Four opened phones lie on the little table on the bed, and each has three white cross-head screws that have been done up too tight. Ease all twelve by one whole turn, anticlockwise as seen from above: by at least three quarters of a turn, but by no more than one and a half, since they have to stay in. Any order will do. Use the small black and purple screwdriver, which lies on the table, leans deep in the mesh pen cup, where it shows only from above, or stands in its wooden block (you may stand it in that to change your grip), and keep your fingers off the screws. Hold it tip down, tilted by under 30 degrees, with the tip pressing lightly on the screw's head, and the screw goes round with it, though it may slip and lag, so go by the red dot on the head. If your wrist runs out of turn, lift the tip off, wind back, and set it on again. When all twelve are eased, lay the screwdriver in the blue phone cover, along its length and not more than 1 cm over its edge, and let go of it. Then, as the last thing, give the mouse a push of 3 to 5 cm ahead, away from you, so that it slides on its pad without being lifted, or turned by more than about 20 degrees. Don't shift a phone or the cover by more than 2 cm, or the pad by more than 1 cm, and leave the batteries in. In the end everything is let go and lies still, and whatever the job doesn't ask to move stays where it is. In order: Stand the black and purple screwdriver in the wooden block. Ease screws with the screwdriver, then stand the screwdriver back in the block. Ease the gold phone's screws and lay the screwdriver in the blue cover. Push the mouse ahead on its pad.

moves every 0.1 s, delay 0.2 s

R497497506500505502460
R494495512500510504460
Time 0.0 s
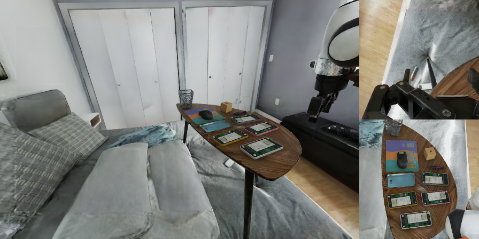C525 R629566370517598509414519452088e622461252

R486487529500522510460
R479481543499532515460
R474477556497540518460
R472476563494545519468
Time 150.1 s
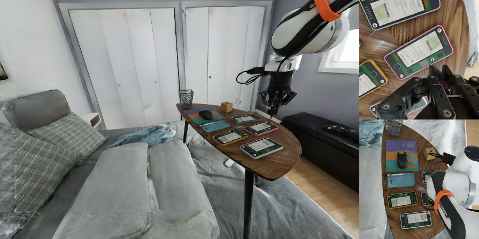C525 R597565389500600501598500479018e616456278

R492487490499557500490
R490487489499564500490
R490488489499567501490
R492488489499555501490
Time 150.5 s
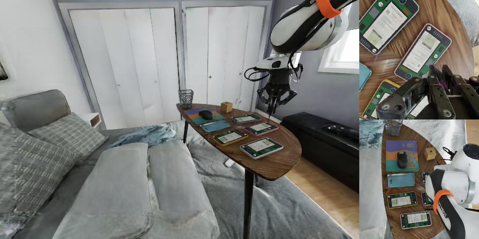C525 R595564388501600501576500435018e616456277

R491488489499561501490
R491488488499565501490
R492488488499555501490
R491489488500560500490
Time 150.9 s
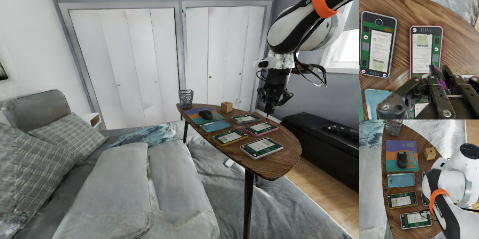C525 R592564388500600501525500403018e614456277

R491489487500565500490
R493489488500554500490
R492490487500560500490
R492490487500565501490
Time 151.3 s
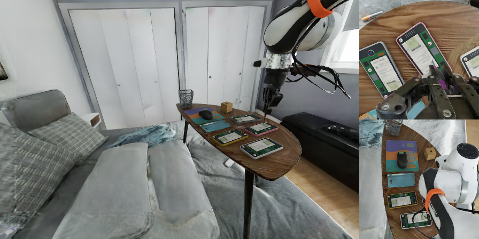C525 R589564386500600500462500408018e611456276

R494491488500554500490
R493491488500560500490
R492491488500565500490
R493491489500554500490
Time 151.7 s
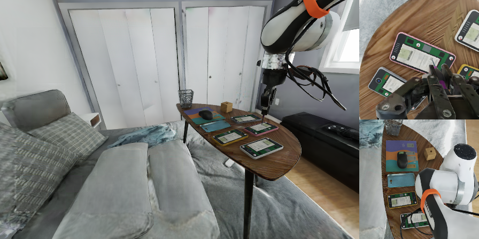C525 R588564385500600500422500437018e609456275

R493492488500560500490
R493492488500565500490
R495492488500554499490
R494493488500559499490
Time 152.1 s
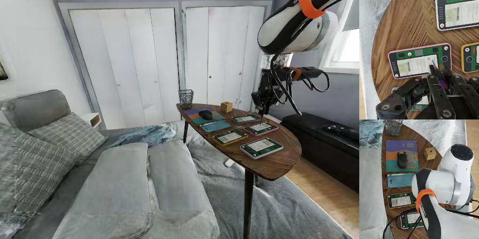C525 R585565384499600500400499492018e606457273

R493493488500565499490
R494493488500553499490
R494493488499559499490
R493494487499567499490
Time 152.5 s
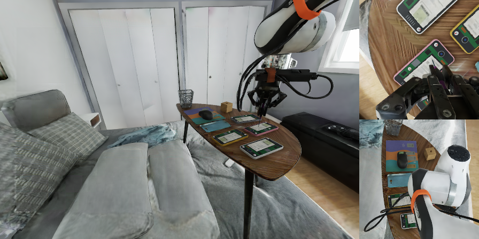C525 R582565383499600501412499548018e602458272

R492495487499576500490
R494494487499559499490
R494495486499562499490
R494495485498569499490
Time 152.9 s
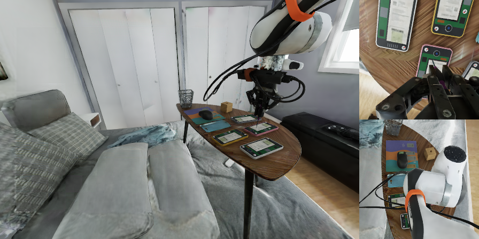C525 R579565383498600501458498591018e597459270

R496495486498554499490
R498494488499534498490
R500494490499517498490
R501494490499509499490
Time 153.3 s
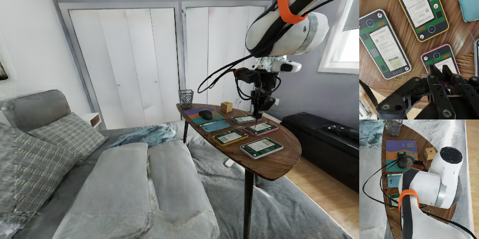C525 R578566381498600502509499600018e593460268

R501494490498506499490
R500494491498505499490
R500495493499503499490
R499495496
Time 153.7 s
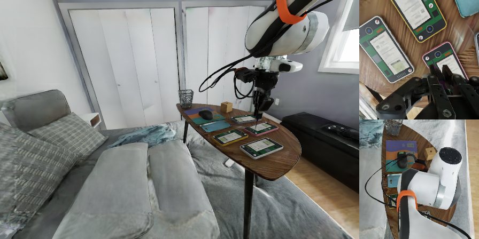C525 R578565380499600501516500599018e591461266

R499497498
hold
hold
hold
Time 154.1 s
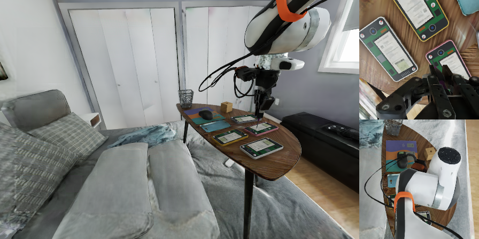C525 R578564379500600501517499599018e589462264

hold
hold
hold
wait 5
R499499501500500500490e503499501
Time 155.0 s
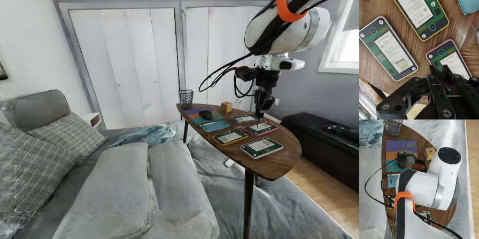C525 R578564379500600500517500598018e589462264

R499497501501503500490e507498500
R499493501501507501490e514496499
R499491502502512501490e523493499
R500490502502516501490e531491500
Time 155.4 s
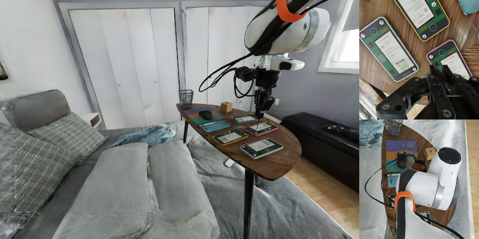C525 R578564379499600500519500598018e591461264

R501492502502519501490e537490503
R501496503502522501490e541490507
R501501503501524501490e543490511
R501507503501525500490e542491516
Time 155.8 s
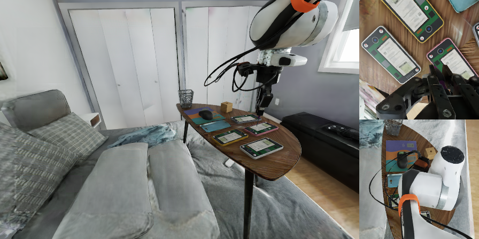C525 R577560378497600501536500593018e599460264

R501512503500526500490e540492519
R500516503500525499490e536494522
R500518503500524499490e531495523
R500518504500521498490e526497522
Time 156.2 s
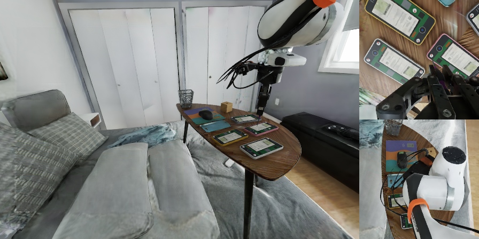C525 R578562378497600501558501581018e609457268

R500517504500518498490e521498520
R500514504501515498490e516499516
R500510504501511498490e511499511
R500506503502506499490e507500506
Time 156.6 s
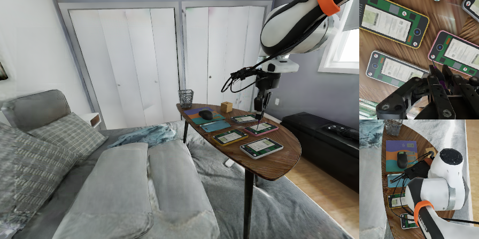C525 R578567378498600499573502569018e616456273

R500503504502503499490
R500501504503502499490
R500500504503501499490
R500500504503501499490
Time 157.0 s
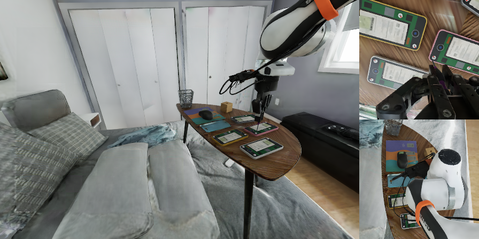C525 R578568378499600498576502565018e617456276

R500501503
hold
hold
hold
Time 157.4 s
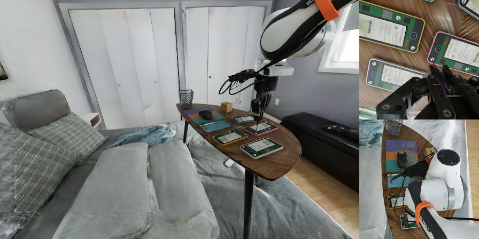C525 R578568379500600500576500564018e618456276

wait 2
R500501499e500500500
R501503498499500500490e499500502
R501505498e499500503
R501504498e499500503
R500503499
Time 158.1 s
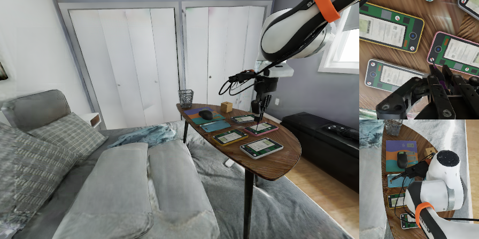C525 R578569379500600500577500564018e618456276

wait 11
Re499500503
R500502500499499500490e499500503
R500502500499497500490e499500503
R499502500499495500490e499500503
R499502500499493500490e499500503
R499502500499492500490e499500503
R499502500499490500490e499500503
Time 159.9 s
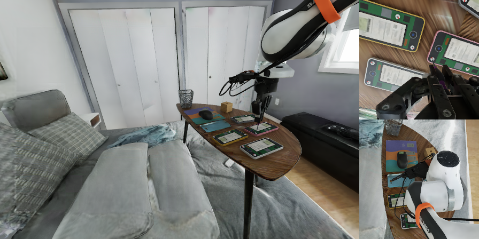C525 R578569379500600500575500566018e618456276

R499502500499488500490e499500503
R499502500499486500490e499500503
R499502500499485500490e499500503
R499502500499483500490e499500503
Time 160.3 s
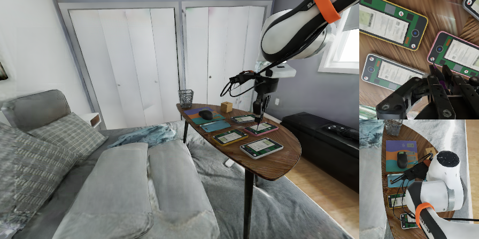C525 R578569379500600500569500573018e618456276

R499502500499482500490e499500503
R499502500499480500490e499500503
R499502500499479500490e499500503
R499502500499478500490e499500503
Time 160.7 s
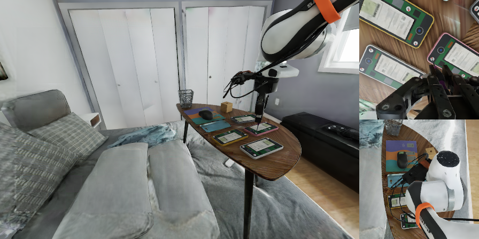C525 R578569379500600500556500583018e618456276

R499502500499477500490e499500503
R499502500499476500490e499500503
R499502499499474500490e499500503
R499502499499473500490e499500502
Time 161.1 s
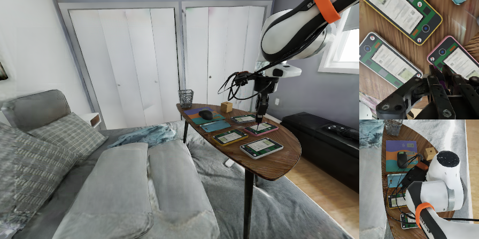C525 R578569379500600500537500593018e618456276

R500502499499472500490e499500502
R500502499499471500490e499500502
R500502499499470500490e499500502
R500502499499470500490e499500502
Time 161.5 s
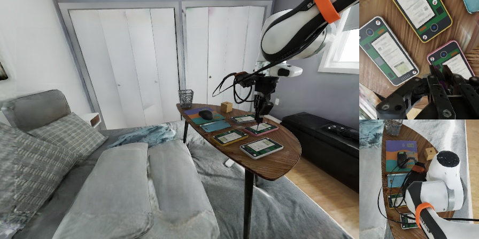C525 R578569379500600500511500599018e618456276

R500502499499469500490e499500502
R500502499499468500490e499500502
R500502499499467500490e499500502
R500502499499466500490e499500502
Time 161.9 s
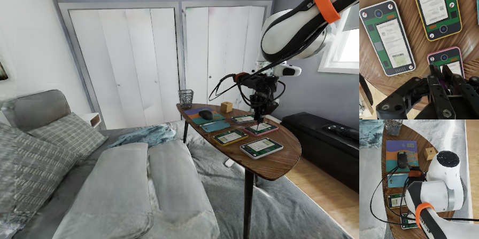C525 R578569378500600499482501598018e618456276

R500502499499465500490e499500502
R500502499499464500490e499500502
R500502499499464500490e499500502
R500502499499463500490e499500502
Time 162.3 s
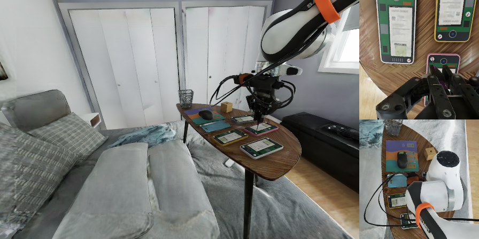C525 R578569378500600499450501587018e618456276

R500502499499463500490e499500502
R500502499499462500490e499500502
R501502499499462500490e499500502
R501502499499462500490e499500502
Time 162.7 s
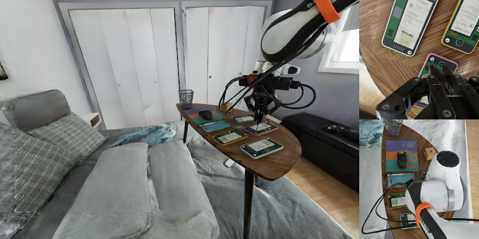C525 R578569378500600499423501563018e618456276

R501502499499461500490e499500502
R501502499499461500490e499500502
R501502499499460500490e499500502
R501502499499460500490e499500502
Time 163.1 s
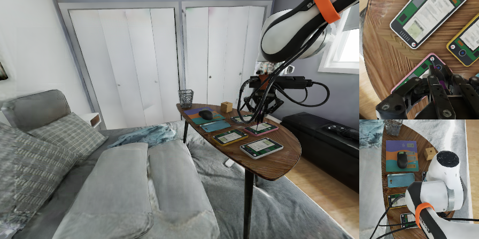C525 R578569378500600499405501530018e618456276

R501502499499460500490e499500502
R501502500499460500490e499500502
R501502500499460500490e499500502
R501502500499460500490e499500502
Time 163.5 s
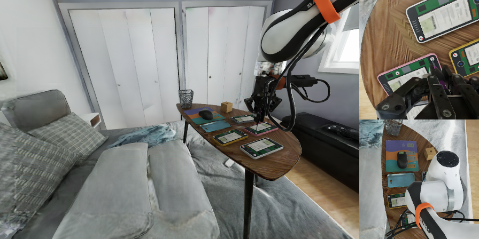C525 R578569378501600499400501491018e618456276

R501502500499460500490e499500502
R501502500499460500490e499500502
R501502500499459500490e499500502
R501502500499459500490e499500502
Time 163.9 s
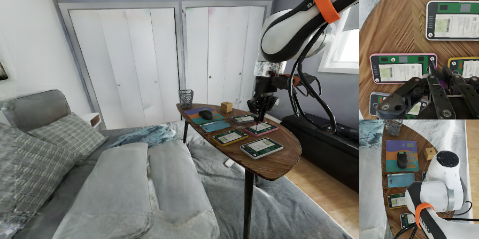C525 R578569378501600500412501453018e618456276

R501502500499460500490e499500502
R502502500499460500490e499500502
R502502500499460500490e499500502
R502502500499461500490e499500502
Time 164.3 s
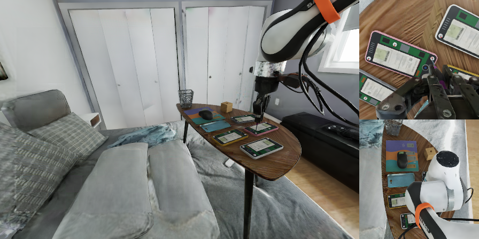C525 R578569378501600500437500422018e618456276

R502502500499461500490e499500502
R502502500499461500490e499500502
R501502500499462500490e499500502
R501502500499462500490e499500502
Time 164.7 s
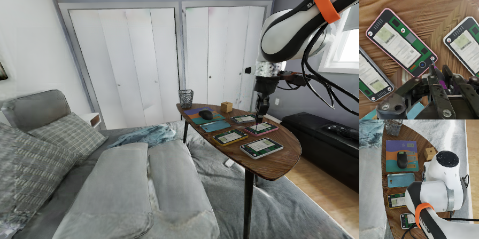C525 R578569378501600500471500404018e618456276

R501502500499463500490e499500502
R501502500499463500490e499500502
R501502500499464500490e499500502
R502502500499464500490e499500502
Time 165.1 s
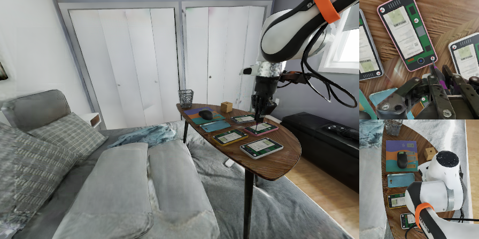C525 R578569379501600500508500400018e618456276

R502502500499465500490e499500502
R502502500499465500490e499500502
R501502500499466500490e499500502
R501502500499467500490e499500502
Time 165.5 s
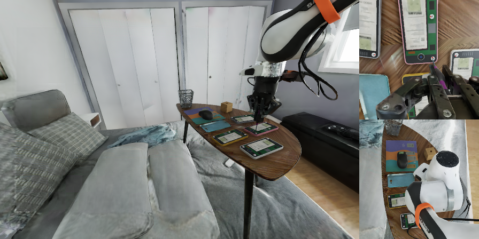C525 R578569379501600500541500409018e618456276

R501502500499468500490e499500502
R501502500499469500490e499500502
R501502500499470500490e499500502
R502502500499471500490e499500502
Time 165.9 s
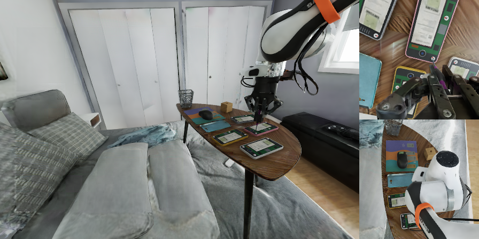C525 R578569379501600501568500426018e618456276

R502502500499471500490e499500502
R502502500499472500490e499500502
R502502500499474500490e499500502
R502502500499475500490e499500502
